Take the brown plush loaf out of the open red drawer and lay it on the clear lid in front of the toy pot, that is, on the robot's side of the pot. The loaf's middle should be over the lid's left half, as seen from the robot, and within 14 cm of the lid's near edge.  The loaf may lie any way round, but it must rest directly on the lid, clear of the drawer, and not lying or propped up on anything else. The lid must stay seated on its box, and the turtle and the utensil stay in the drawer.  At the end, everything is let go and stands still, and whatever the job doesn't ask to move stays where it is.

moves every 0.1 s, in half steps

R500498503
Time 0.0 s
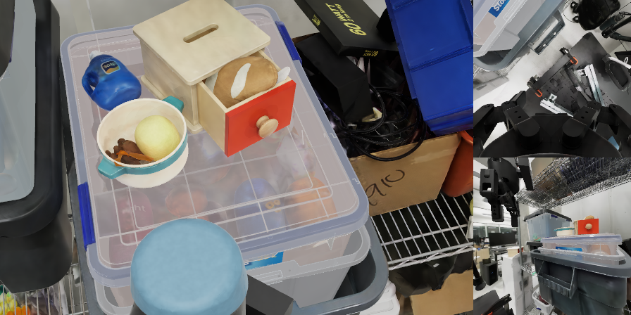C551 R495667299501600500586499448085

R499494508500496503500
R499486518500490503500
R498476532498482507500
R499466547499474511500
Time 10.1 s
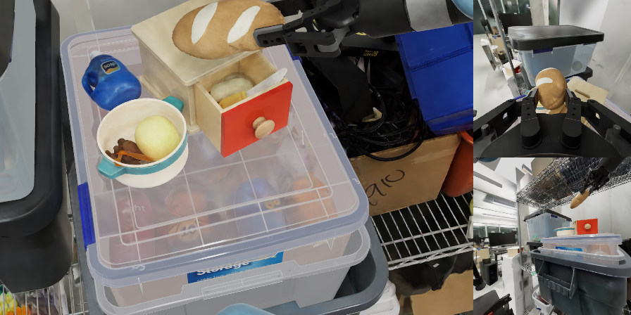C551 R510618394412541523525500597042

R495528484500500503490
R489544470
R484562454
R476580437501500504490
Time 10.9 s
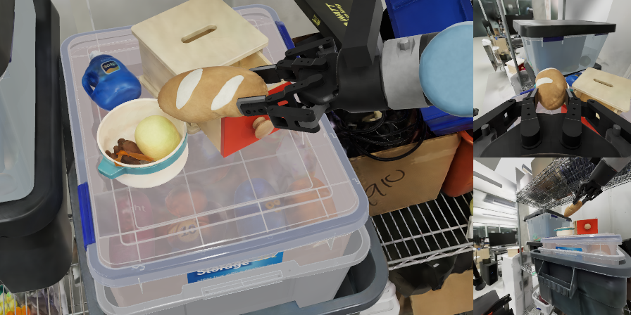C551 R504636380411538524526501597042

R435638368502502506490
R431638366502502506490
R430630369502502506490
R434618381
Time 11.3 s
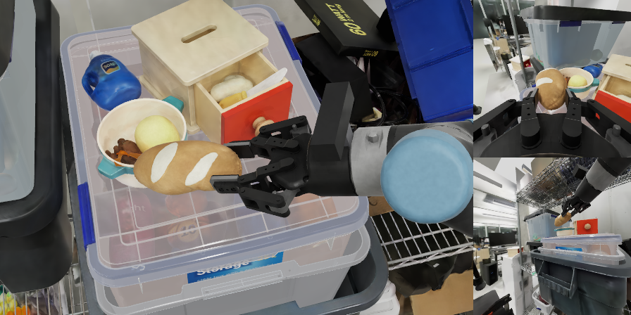C551 R496652364410536524526501596042

R442598398
R455574423
R470548449
R483528472
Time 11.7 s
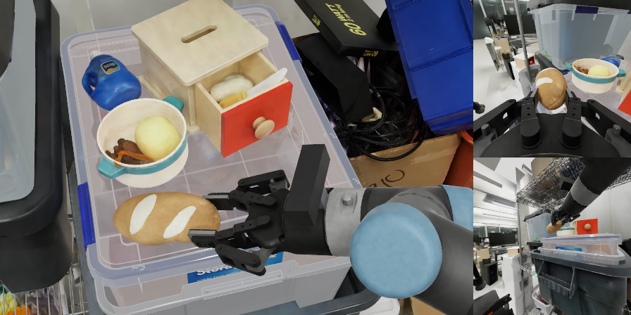C551 R490662354410535525527501596042

R492514486
R498506494
hold
hold
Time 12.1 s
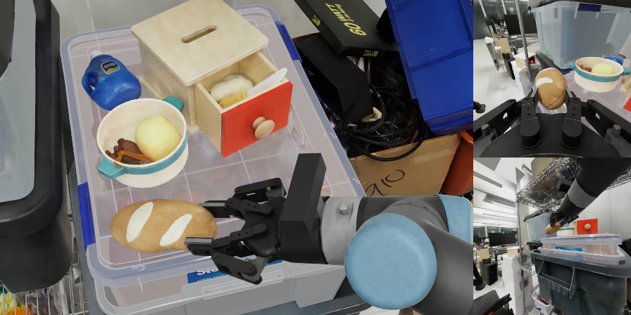C551 R489663353410535525527500596042

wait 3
R497508510
R495514519
R493522526
R490528533
R489534534
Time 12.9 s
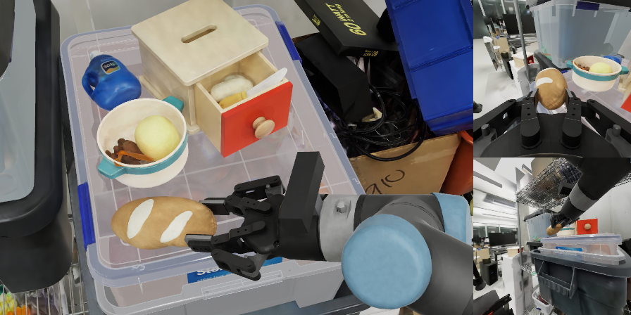C551 R489665355410535525527500596042

R489528529
R491526525
R492526519
R494522515498498501535
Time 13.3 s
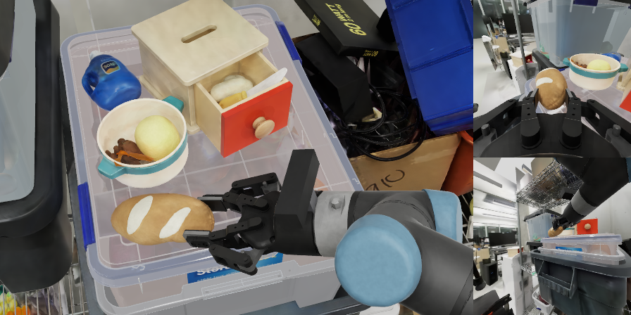C551 R488667358410535526527499596042

R496518511498498501535
R495514507498500501535
R497508505498500501535
R498504504500500500530
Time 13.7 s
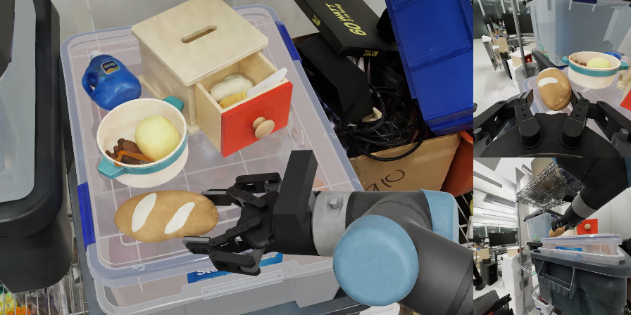C551 R488669359410535525527500596068

R498502501498500501516
R503474498
R508448494
R515428480
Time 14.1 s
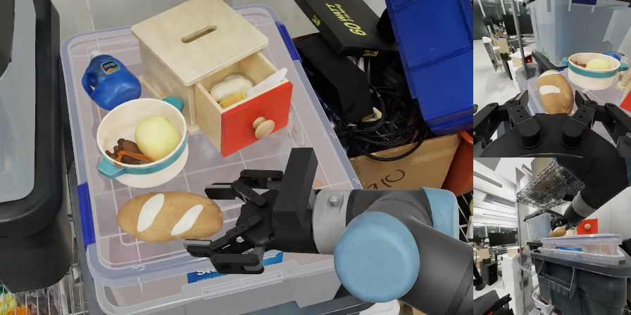C551 R488667359409534525527501596077

R522416470
R526412459
R529412452
R522432460
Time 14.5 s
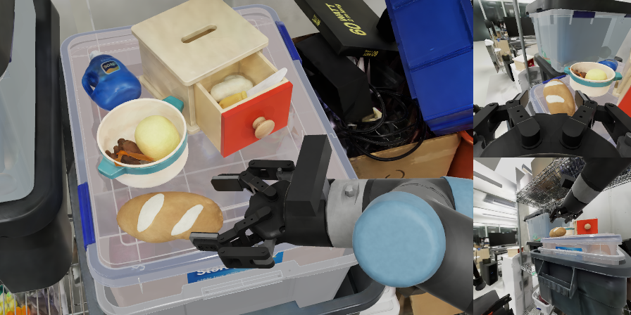C551 R491657355409534525527501596077

R516450472
R509470483
R507482489
R503488495
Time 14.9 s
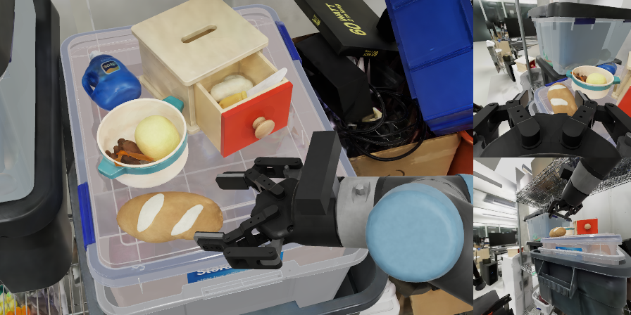C551 R492653353409534525527501596077

R503492495
R502494496
R502496499
hold
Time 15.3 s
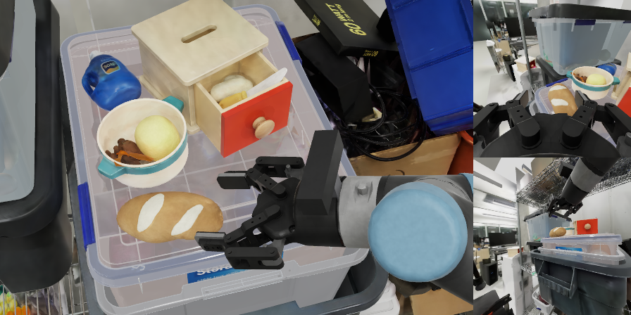C551 R492653352409534525527501596077

hold
hold
hold
hold
